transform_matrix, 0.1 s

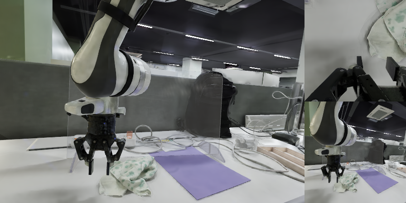R 467 273 65, -1 0 -100, -31 -95 0, 45. Camera 37 311 311, 91 -40 -9, -39 -92 7
matrix: 0.952 -0.306 -0.006 0.467 -0.306 -0.952 0.001 0.273 -0.006 0.001 -1.000 0.065; gripper: 0.045

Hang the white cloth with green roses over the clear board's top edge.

matrix: 0.951 -0.310 -0.003 0.470 -0.310 -0.951 0.000 0.273 -0.003 0.001 -1.000 0.063
